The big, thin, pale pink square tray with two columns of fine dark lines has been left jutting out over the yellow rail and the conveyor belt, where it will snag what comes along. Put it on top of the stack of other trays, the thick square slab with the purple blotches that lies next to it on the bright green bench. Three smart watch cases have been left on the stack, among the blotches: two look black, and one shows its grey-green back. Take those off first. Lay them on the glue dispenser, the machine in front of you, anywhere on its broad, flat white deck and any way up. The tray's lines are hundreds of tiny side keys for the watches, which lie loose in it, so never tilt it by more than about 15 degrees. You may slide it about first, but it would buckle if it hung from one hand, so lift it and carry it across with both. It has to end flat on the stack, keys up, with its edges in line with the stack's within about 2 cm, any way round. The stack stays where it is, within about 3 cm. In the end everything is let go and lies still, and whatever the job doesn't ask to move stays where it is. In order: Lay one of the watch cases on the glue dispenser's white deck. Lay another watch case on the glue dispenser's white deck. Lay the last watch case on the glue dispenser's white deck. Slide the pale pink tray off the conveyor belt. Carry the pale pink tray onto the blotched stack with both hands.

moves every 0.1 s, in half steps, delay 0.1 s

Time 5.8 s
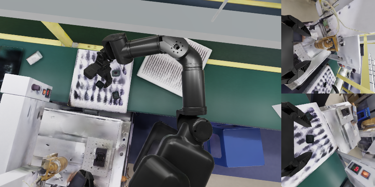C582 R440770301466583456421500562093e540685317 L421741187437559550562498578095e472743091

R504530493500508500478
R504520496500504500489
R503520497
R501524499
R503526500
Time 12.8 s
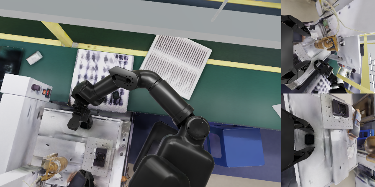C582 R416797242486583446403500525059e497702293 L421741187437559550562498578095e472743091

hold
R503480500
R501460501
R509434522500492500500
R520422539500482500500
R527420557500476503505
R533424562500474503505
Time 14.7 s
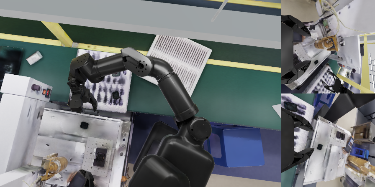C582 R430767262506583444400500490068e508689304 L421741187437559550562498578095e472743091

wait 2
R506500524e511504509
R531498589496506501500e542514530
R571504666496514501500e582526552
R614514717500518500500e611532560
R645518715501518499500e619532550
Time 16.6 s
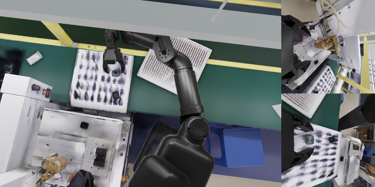C582 R465773317502583444400500497068e532700315 L421741187437559550562498578095e472743091

R501526501
R499526499
R500522500
R500516500
R500512500
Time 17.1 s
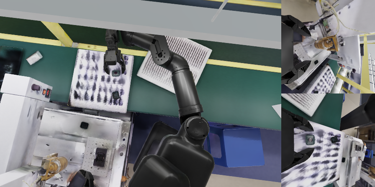C582 R465778317502583444400500497068e530703314 L421741187437559550562498578095e472743091

R499506499500500500460
R499502499500500500460
R499500499500500500468
R499500499500500500484
R499500499500500500484
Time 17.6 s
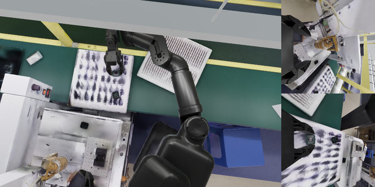C582 R465779317502583444400500497045e530703314 L421741187437559550562498578095e472743091

R499500501500500500484
R500480500
R500460500
R493438481
R487430463
R479424443e527436508
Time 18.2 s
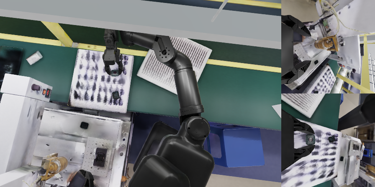C582 R464771315502583444400501498045e533698315 L421741187437559550562498578095e472743091

R475426436e521440505
R478428433
R478428433
R478430433
R478430436
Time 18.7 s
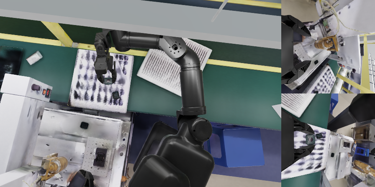C582 R458753299502583444400501497045e538685316 L421741187437559550562498578095e472743091

R480442450
R484454460
R491478478
R496492493
hold
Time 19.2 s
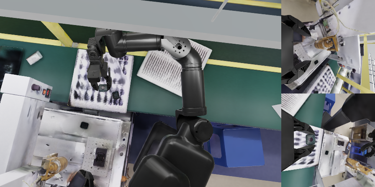C582 R454742289502583444400500497045e538680316 L421741187437559550562498578095e472743091

hold
R492510488e490500498
R467536457e465504492
R445572412e428510482
R436604374500496494490e405520472
R441624350500494494490e391532460
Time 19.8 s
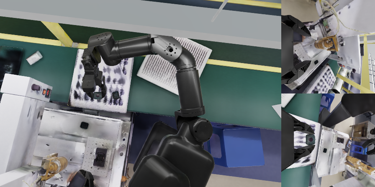C582 R447748280500583444400498498045e531680314 L421741187437559550562498578095e472743091

R453630336500494497490e394540451
R472620345499494499490e408542449
R491598371499494499490e429538454
R501562419e458526470
R504526466e483512488
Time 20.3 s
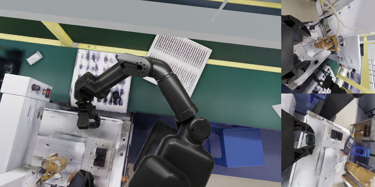C582 R435779241503583444400499494045e506689302 L421741187437559550562498578095e472743091

R500506494
hold
hold
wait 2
R501512499
R501524499
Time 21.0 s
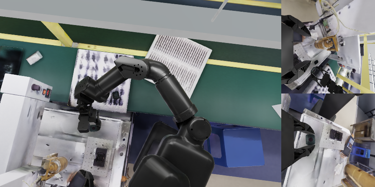C582 R435781239504583444400500494045e504691301 L421741187437559550562498578095e472743091

R501530501
R501528501
R501528501
R501530501
R503534503
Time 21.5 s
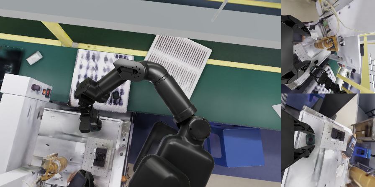C582 R435787238503583444400500493045e503694300 L421741187437559550562498578095e472743091

R501530501
R501528501
R501530501
R503524503
R504520502
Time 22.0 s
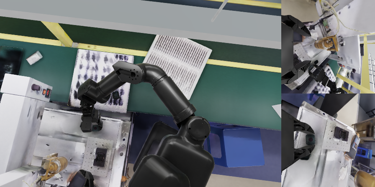C582 R435794238504583444400500494045e502699298 L421741187437559550562498578095e472743091

R501518501
R501518501
R501512501
R501506501500500500515
R501504501500500500515
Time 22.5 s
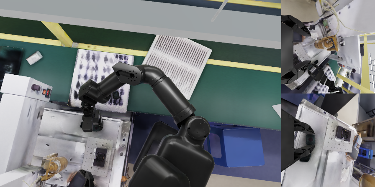C582 R435797238504583444400500494045e501701298 L421741187437559550562498578095e472743091

R501504501500500500513
R501502501500500500506
hold
hold
hold
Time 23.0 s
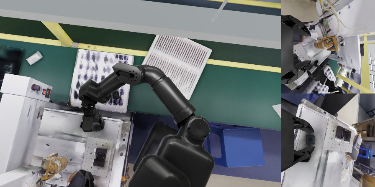C582 R435797238504583444400500494059e502700298 L421741187437559550562498578095e472743091

hold
R500480500
R501460501
R511436520
R521424537
R529420555
R536424559
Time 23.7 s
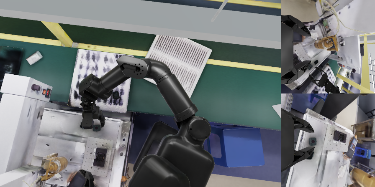C582 R439785244504583444400500494059e508693303 L421741187437559550562498578095e472743091

R538428561
R535428558
R528442548
R521454537
R514476517
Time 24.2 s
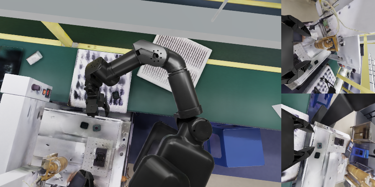C582 R447768258504583444400500494059e521684311 L421741187437559550562498578095e472743091

R504490507
R503500500
hold
hold
R505498511500498500500e507506504
R523496542496492501500e531526515
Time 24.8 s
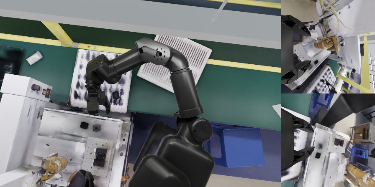C582 R449766260504583444400500493059e525684312 L421741187437559550562498578095e472743091

R546500583494488503500e557548526
R570512618499488501500e574556526
R580518620503490500500e574548521
R560516587504496499500e552530512
R523506536e520512503
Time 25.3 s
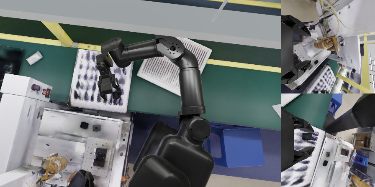C582 R464769283510583445402500482059e538693317 L421741187437559550562498578095e472743091

R501498504
hold
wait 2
R502510496500494500500
R502522493500490500500
R504530493499490499500
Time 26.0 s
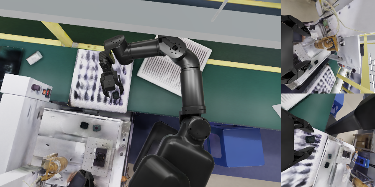C582 R466770285511583445402500480059e539695317 L421741187437559550562498578095e472743091

R504524496
R503524500
R500528500
R500528500
R501524501
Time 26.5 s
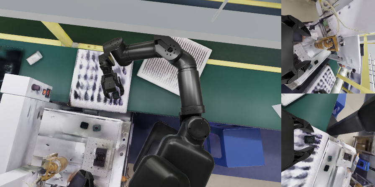C582 R466776284513583445403500476059e536697316 L421741187437559550562498578095e472743091

R500518500
R501514499
R500506500500500500469
R501502501500500500469
R500502500500500500476
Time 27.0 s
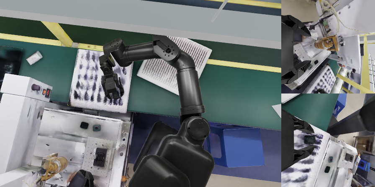C582 R466779284513583445403500476045e536698316 L421741187437559550562498578095e472743091

R500502500500500500491
R500502500500500500492
R500502500500500500492
hold
R500478500
R500452497
R491430476501516501490
R483426453501530501490
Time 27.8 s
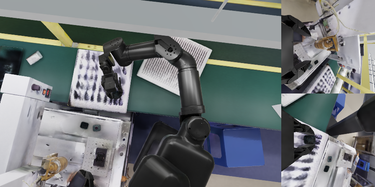C582 R466774283513583445402501479037e538696317 L421741187437559550562498578095e472743091

R483428439500532503490
R485432437500534503490
R489444447499528501490
R493454457500520503490
R494474479501510501490
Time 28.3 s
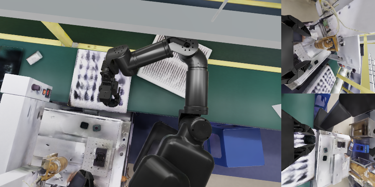C582 R462759270496583444400501508037e548689318 L421741187437559550562498578095e472743091

R497486491
R499496499
R500496500
R500496500
hold
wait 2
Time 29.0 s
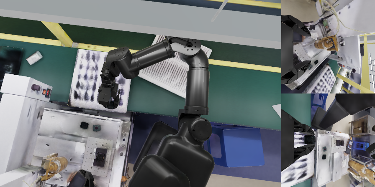C582 R462757268494583445401500511037e547688318 L421741187437559550562498578095e472743091

hold
R492512486500498500490e484504498
R475548444501490499490e441512495
R462586390503482497490e393528485
R466604350500476497490e372544472
R478596345497476500490e384552464
R492566389497484500490e425542469
